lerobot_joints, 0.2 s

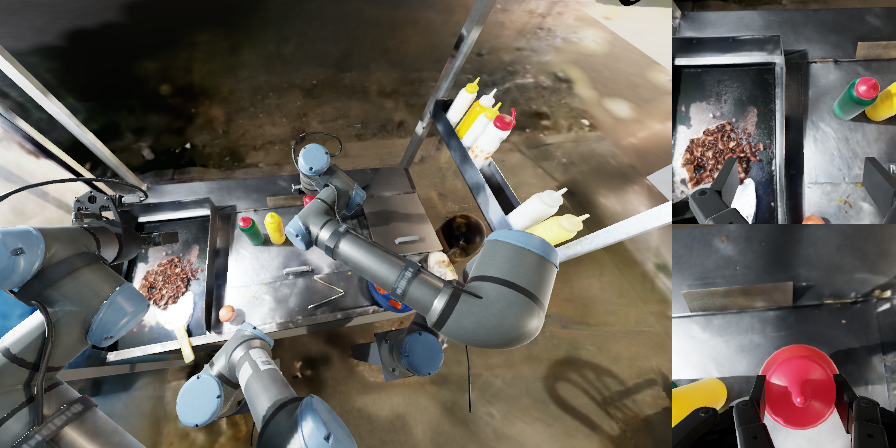R joints -47 -97 -96 -63 76 44, 568 -50 272, 34 -2 -94, -6 -100 0, 50. L joints -45 -53 -111 -84 70 40, 374 365 420, 49 1 -87, -1 -100 -1, 88. Camera 67 3 982, 46 -15 -88, -17 -98 8
{"right_j1.pos": -47.1, "right_j2.pos": -97.2, "right_j3.pos": -95.9, "right_j4.pos": -62.9, "right_j5.pos": 75.8, "right_j6.pos": 43.8, "right_grip.pos": 57, "left_j1.pos": -45.4, "left_j2.pos": -52.7, "left_j3.pos": -111.3, "left_j4.pos": -83.6, "left_j5.pos": 70.1, "left_j6.pos": 40.5, "left_grip.pos": 100}

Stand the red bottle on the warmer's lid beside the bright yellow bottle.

{"right_j1.pos": -40.5, "right_j2.pos": -98.6, "right_j3.pos": -101.2, "right_j4.pos": -57.1, "right_j5.pos": 75.1, "right_j6.pos": 47.4, "right_grip.pos": 11, "left_j1.pos": -45.4, "left_j2.pos": -52.7, "left_j3.pos": -111.3, "left_j4.pos": -83.6, "left_j5.pos": 70.1, "left_j6.pos": 40.5, "left_grip.pos": 100}
